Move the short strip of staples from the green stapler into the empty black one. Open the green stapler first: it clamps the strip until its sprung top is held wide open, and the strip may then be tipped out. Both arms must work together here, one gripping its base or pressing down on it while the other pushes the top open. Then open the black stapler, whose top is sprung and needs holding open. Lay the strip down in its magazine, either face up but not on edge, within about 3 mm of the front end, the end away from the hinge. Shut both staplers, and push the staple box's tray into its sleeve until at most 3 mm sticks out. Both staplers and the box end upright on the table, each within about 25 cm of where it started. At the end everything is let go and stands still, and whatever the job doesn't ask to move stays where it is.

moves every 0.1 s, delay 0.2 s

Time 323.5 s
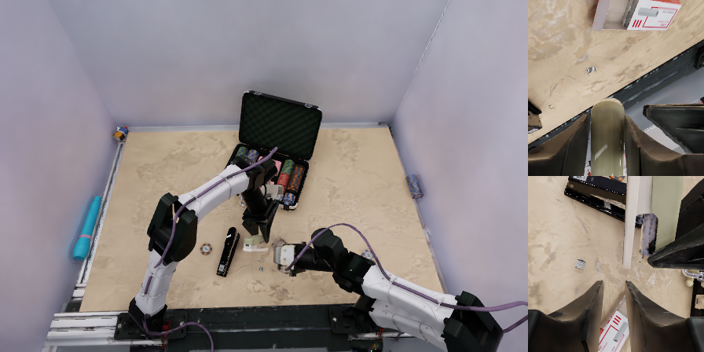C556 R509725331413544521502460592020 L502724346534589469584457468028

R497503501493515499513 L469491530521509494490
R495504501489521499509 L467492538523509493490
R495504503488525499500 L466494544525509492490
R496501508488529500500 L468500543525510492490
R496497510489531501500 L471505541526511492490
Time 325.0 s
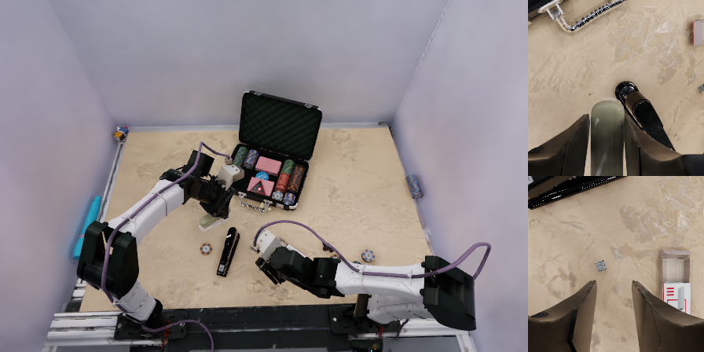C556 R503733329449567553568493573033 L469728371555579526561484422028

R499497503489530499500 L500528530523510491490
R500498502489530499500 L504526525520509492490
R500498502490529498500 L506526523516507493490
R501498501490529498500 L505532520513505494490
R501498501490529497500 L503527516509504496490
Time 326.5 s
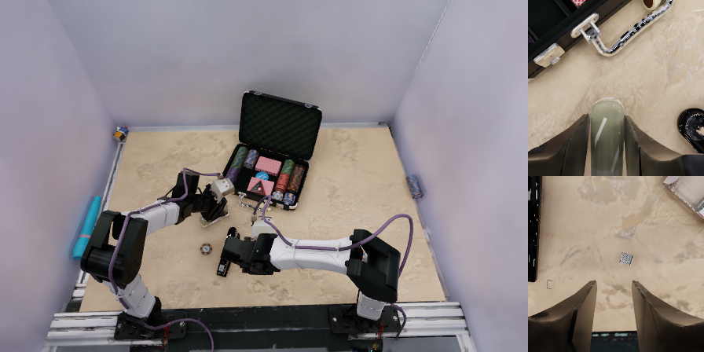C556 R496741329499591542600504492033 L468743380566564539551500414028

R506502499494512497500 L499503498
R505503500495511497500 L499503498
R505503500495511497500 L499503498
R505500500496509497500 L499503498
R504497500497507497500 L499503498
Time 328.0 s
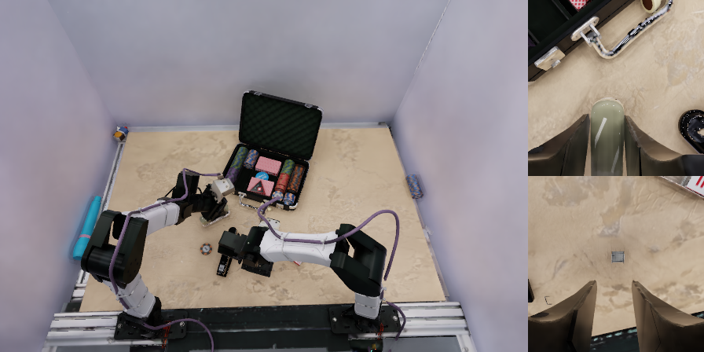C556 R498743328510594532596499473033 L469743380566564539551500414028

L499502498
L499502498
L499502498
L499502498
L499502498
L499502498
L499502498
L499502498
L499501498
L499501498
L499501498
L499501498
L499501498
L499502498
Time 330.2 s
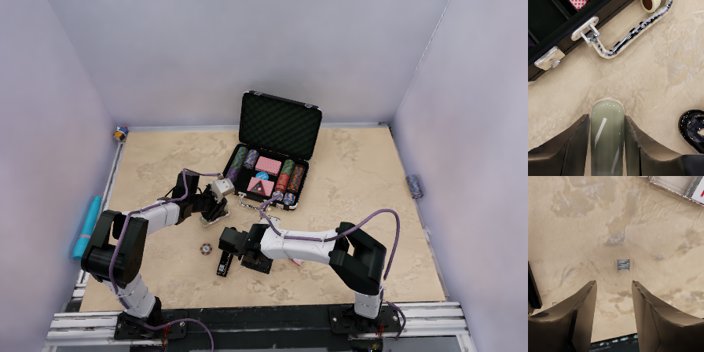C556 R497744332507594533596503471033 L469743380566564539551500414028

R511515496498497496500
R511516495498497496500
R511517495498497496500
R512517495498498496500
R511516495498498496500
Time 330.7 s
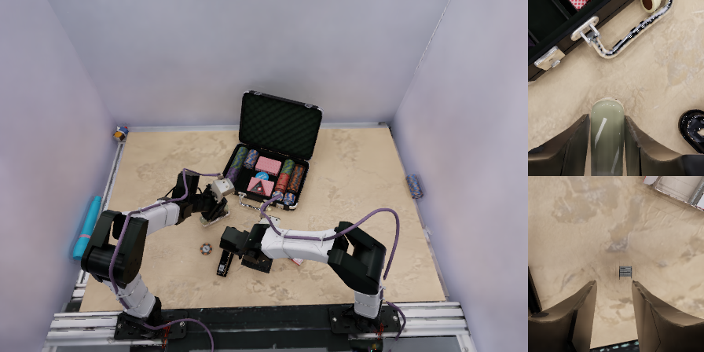C556 R497746332507594533596503472033 L469743380566564539551500414028

R511514495498498496500
R511513495498498496500
R512512495498498496500
R512511495498498496500
R512510495498498495500
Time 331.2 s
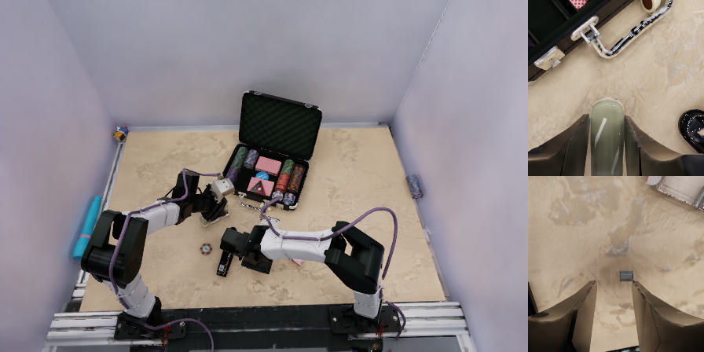C556 R497747332507594534596503472033 L469743380566564539551500414028

R512510495498498495500
R511508495498498496500
R508506497499499497500
R504502499
hold
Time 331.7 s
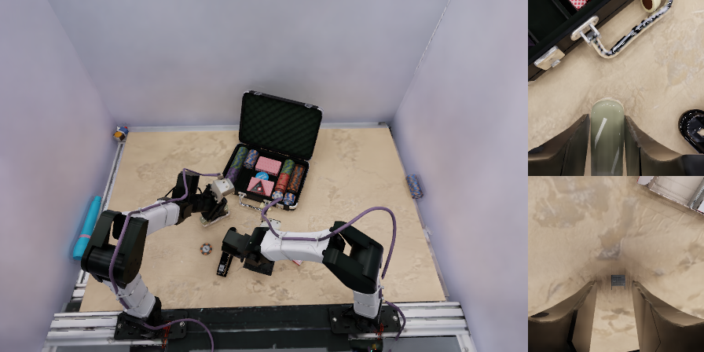C556 R500750331510594532596499473033 L469743380566564539551500414028

R500500501
R500502500
R500503500
R500504500
R500504500
R501504500
R501504500
R501504500
R501504500
R501504500
R501504500
R501504500
R501502500500500500486 L500500500500500500521
R501501500500500500486 L500500500500500500521
R501501500500500499478 L500500500500500500520
R501501500500500499487 L504492510505500499500
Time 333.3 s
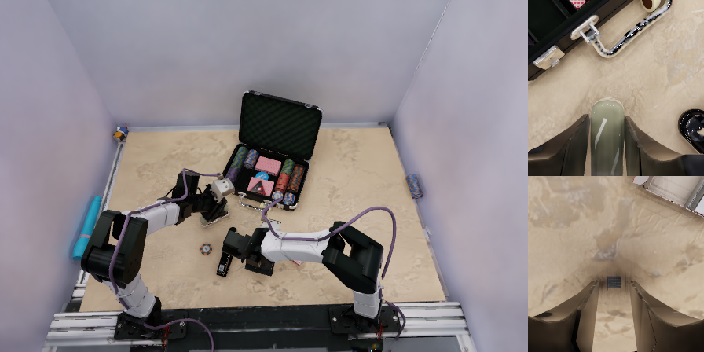C556 R500750331509594532597499474020 L467746377565567536551496414046

R501501500500501500492 L505487515508500498500
L505488515507500498500
L505488514507500498500
L505488514507500498500
R500501500500501500504 L505489513506500498500
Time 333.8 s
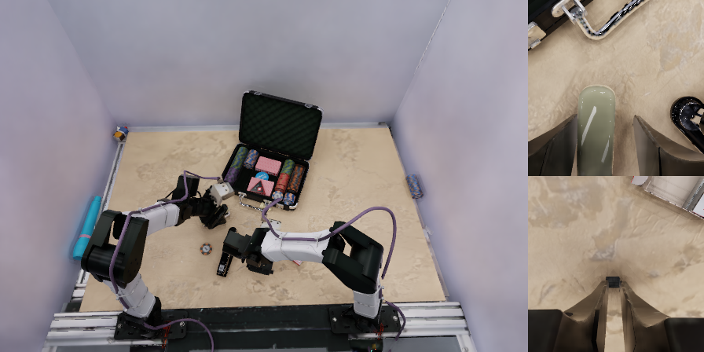C556 R500750331510594532597499475011 L467746377565567535551496414048

L504491510505500499500
R500494500 L503484507503500499500
R500486500 L502479503
R504469500499501500500 L501460499500499500500
R507451500498500501500 L500444495498498501500
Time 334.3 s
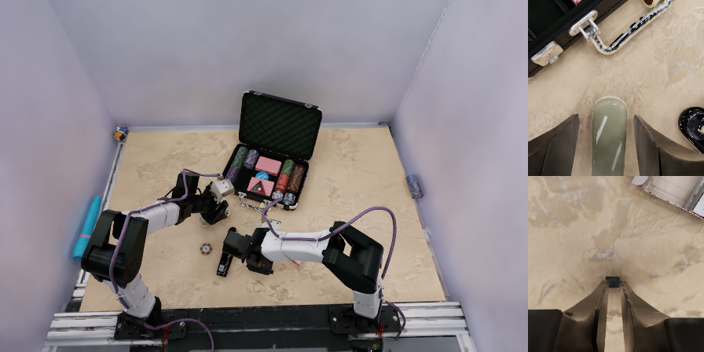C556 R500750331510594532597498474011 L468742381566564539551500414048

R521441500496500503500 L499434481495494503500
R532436500495499506500 L497435468491489505500
R542444498494498505500 L496459453485486508500
R548457493492496502500 L496482445481484509500
R545472488491495499500 L492499449480483510500
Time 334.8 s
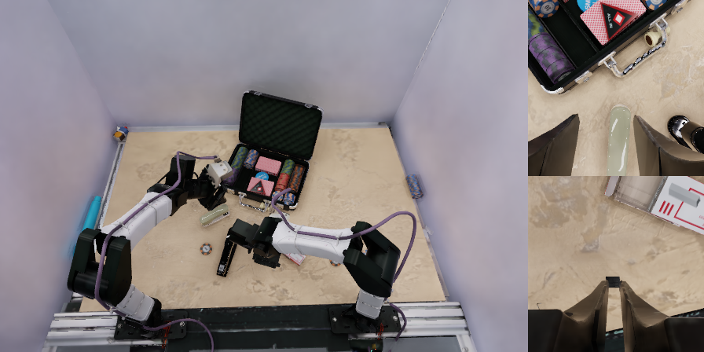C556 R509734334507595530595503470011 L470716379562564546558503419048

R530484487492494498500 L490504448480480511500
R515489488494494499500 L489500447481478511500
R505492490496495500500 L490500444483476512500
R502493492497496501500 L489502444484475512500
R502493492498496501500 L487513446484474512500
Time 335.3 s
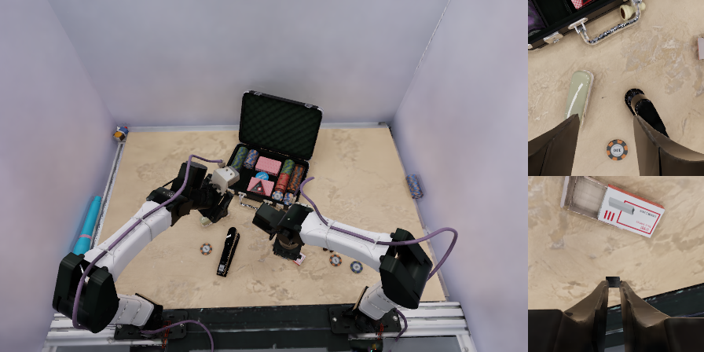C556 R518730333508597524596499471011 L471715362546577544573496431048

R502493493498497501500 L485524448484474513500
R501493494499497501500 L483524459486478511500
R501493496 L482531459487479511500
R500496498 L481532461488480511500
R499498500 L483532461488482511500
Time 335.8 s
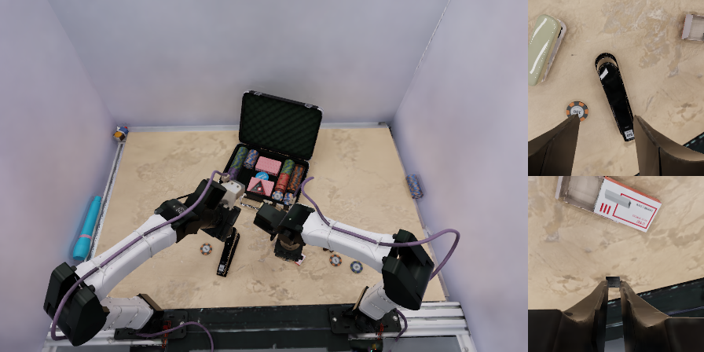C556 R519729331507597523596499474012 L472718349531585542585494448048

L484524469491486509500
R498500501 L483520474492487509500
R498500501 L483521476493489509500
R498500501 L484521475493490510500
R498500501 L484522475493492510500
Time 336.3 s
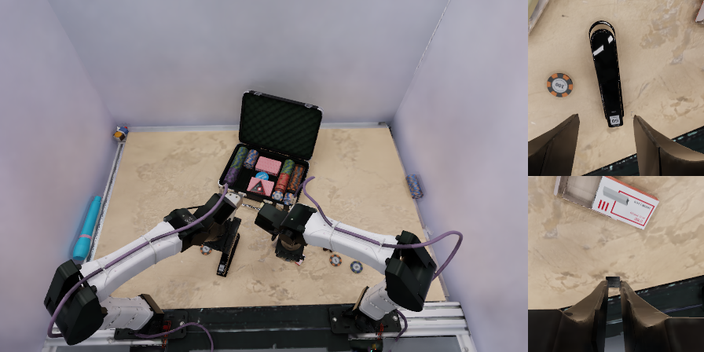C556 R519728331507597522597499474012 L472724341522590539592494462048

R498500501 L483520478493492510500
R498500501 L482520479493493510500
R498500501 L482520480493494510500
R498500501 L482520480494495510500
R498500501 L482519480494495510500
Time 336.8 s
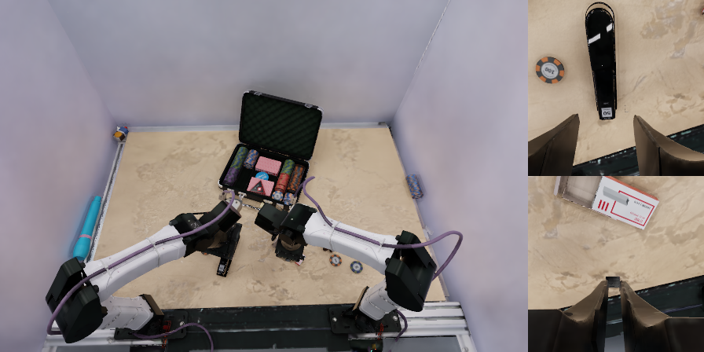C556 R519728331507597522597499474012 L472727337517591537595494469048

R498500502 L482517483495496510500
R499500502 L482515485495497509500
R499500502 L482514487496498509500
R499500501 L481513488496499509500
L482513488496499509500
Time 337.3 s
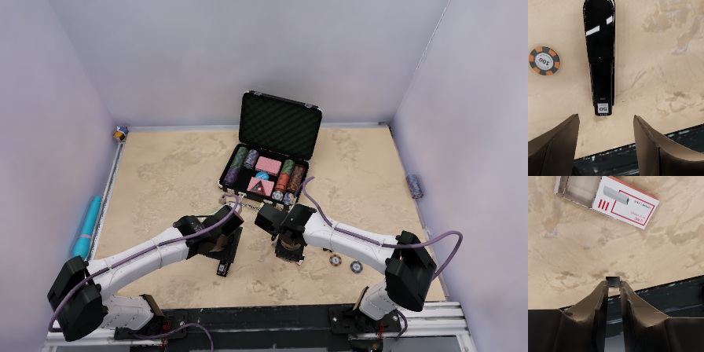C556 R519728331507597522597499474012 L472728335515592535596495472048

L482512488496499509500
L484511489496499508500
L489507492498500505500
L494503497
L498501499
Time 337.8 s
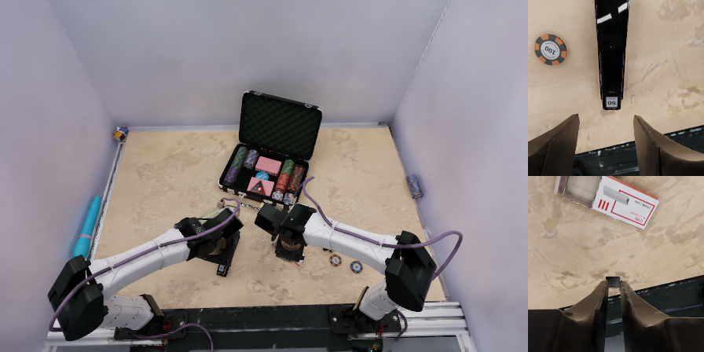C556 R519728331507597522597499474012 L468731332508594532596501473048

L501498501
L502498501
L502498501
L502498501
L502498501
L502498501
L502498501
L501498501
L501498501
L501499501
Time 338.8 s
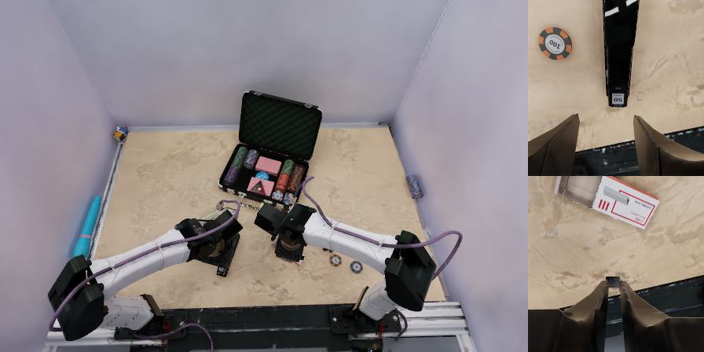C556 R519728331507597522597499474012 L467731332508594532596501473048

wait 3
L502511499496500501500
L503521498492500502500
L504532497488500504500
L504539494485501504500
L504539494484501503500
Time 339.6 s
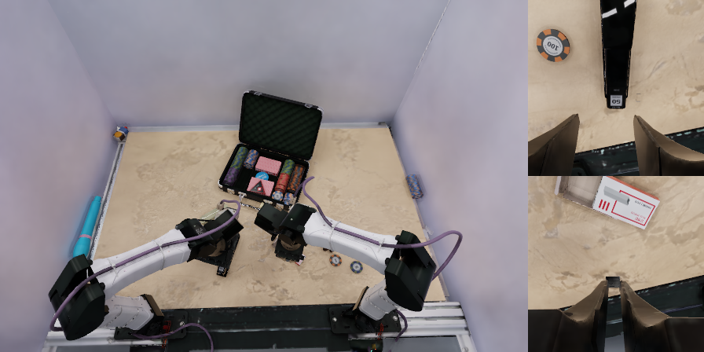C556 R519728331507597522597499474012 L468735332506595529596502473048

L504537495485500502500
L504525497489500501492
L503515497493501500493
L502506498496501499494
L501502499497501498500
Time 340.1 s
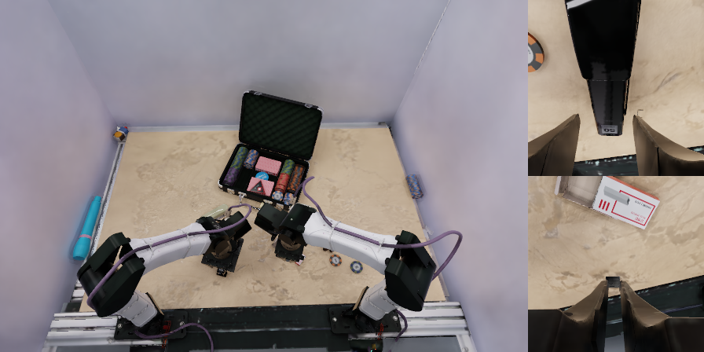C556 R519728331507597522597499474012 L469747330501599515596503473041

L500502498497500499500
L499502498497500499500
L498502498497500500491
L498502498498500500491
L499502498498500501494
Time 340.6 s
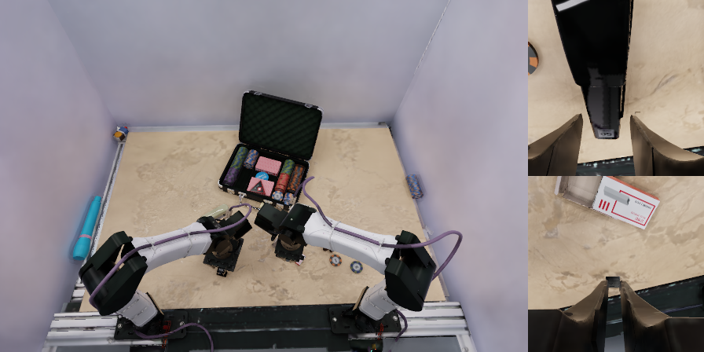C556 R519728331507597522597499474011 L470747330503599514596501473039

L499502498
L499502499
hold
L499499500500500500468
L499499500500500500468
